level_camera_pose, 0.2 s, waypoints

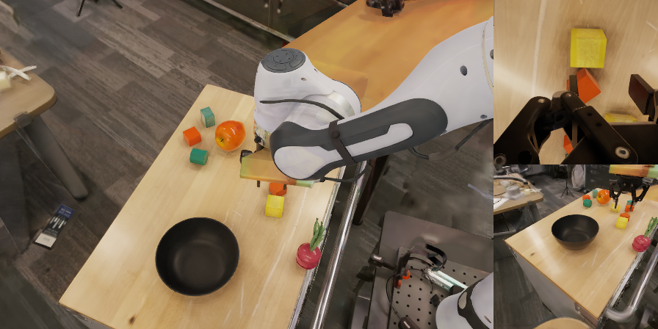R 57 742 500, 1 100 -1, -99 1 13, 55. Camera 817, 0 80 60, 100 0 0
R514685375501600499401501513055

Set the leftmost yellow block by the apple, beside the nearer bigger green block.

R515684371500600500401500515055
